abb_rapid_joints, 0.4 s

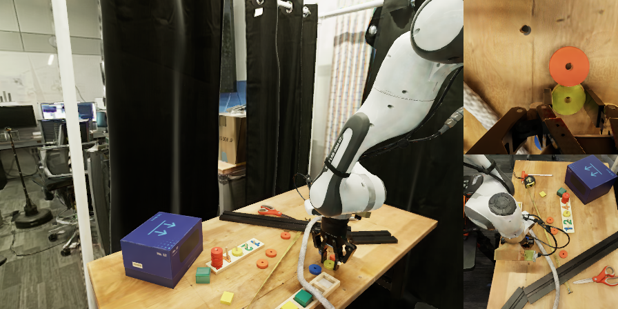R joints -23 21 -2 -141 7 162 -115, 429 -208 13, 1 0 -100, -99 12 -1, 35. Camera 143 480 537, 70 -67 -24, -70 -71 -2
MoveAbsJ [-23.0,21.3,-2.4,-140.8,6.6,161.9,-114.6], vmax, fine, tool0;
g_MoveTo 35.4;

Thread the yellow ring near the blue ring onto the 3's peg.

MoveAbsJ [-21.7,20.2,-2.9,-142.3,6.5,161.7,-113.1], vmax, fine, tool0;
g_MoveTo 28.1;
